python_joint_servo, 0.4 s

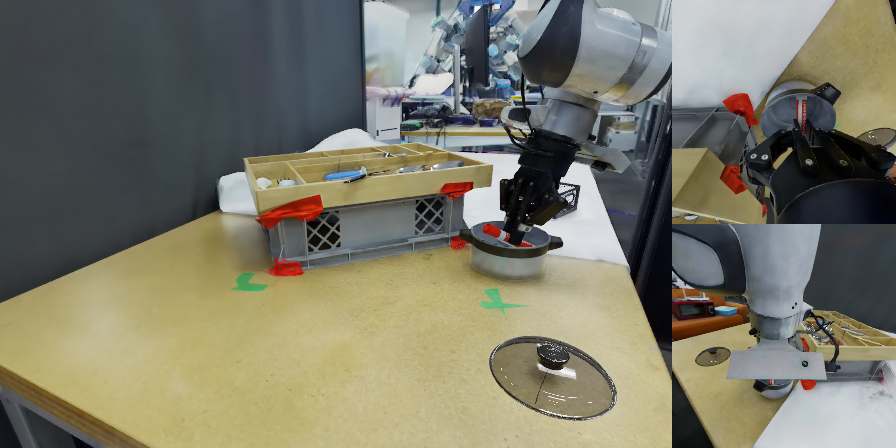R joints -34 25 22 -139 40 166 -108, 491 -79 57, 19 27 -94, -81 59 1, 16. Camera 322 575 315, 61 -71 -35, -77 -64 -4
arm.servo_j([-0.597, 0.428, 0.390, -2.430, 0.698, 2.899, -1.880])
arm.gripper.move(0.016)

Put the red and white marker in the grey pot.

arm.servo_j([-0.606, 0.464, 0.396, -2.398, 0.699, 2.905, -1.894])
arm.gripper.move(0.000)
